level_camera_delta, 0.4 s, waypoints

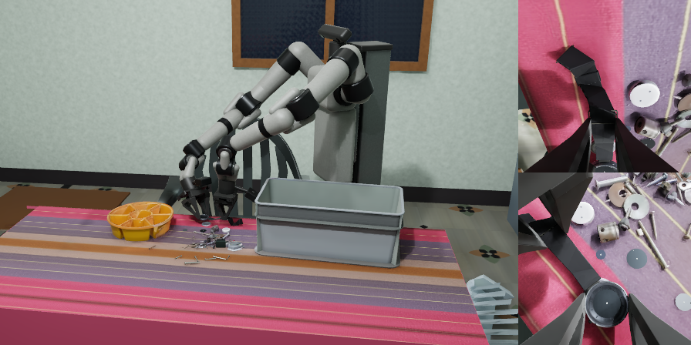R -192 794 1756, 41 77 -49, -77 0 -64, 34. L -115 791 1739, -8 100 1, -19 -1 -98, 19. Camera 829, 0 34 94, 100 0 0

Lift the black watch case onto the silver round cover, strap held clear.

R505510500500501500490 L506509498500502499488
